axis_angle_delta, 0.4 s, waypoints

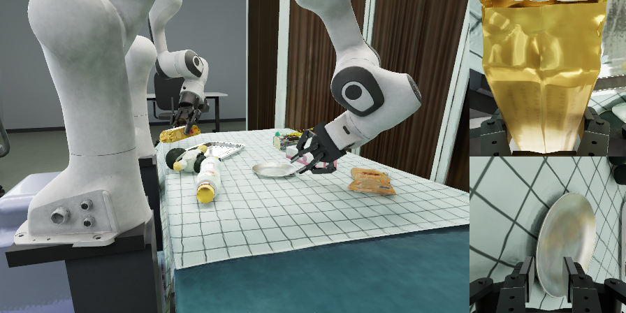R 466 -89 45, -43 63 -64, -35 53 77, 25. L 167 313 82, -33 -54 -78, 73 -66 15, 49. Camera 105 -795 280, 23 94 -26, 97 -24 -1

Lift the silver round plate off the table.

right position: 0.0 0.0 0.0; rotation: 0.11 -0.93 0.35 0.6; gripper: 2.5
left position: -0.4 0.5 0.0; rotation: -0.17 -0.33 0.93 1.4
